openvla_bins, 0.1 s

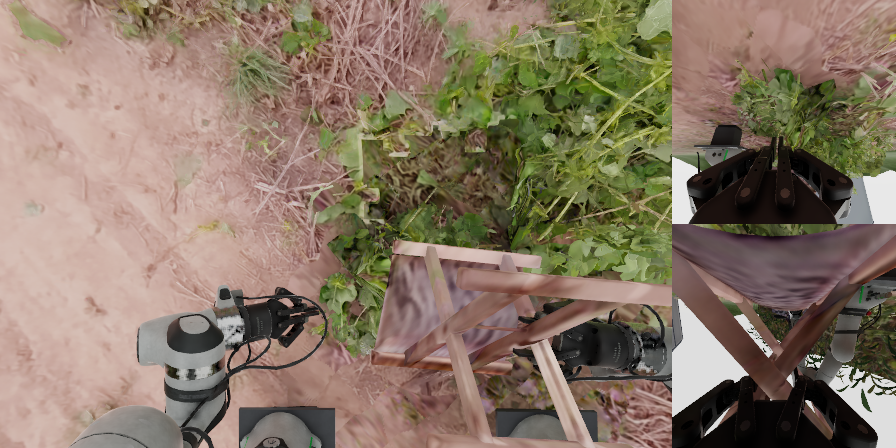R 319 192 651, -99 -13 -10, -13 99 5, 53. L -53 197 866, 83 -5 56, -7 -100 2, 7. Camera 1055, -3 -3 -100

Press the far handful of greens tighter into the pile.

128 128 128 128 128 128 38 132 127 129 128 128 128 22
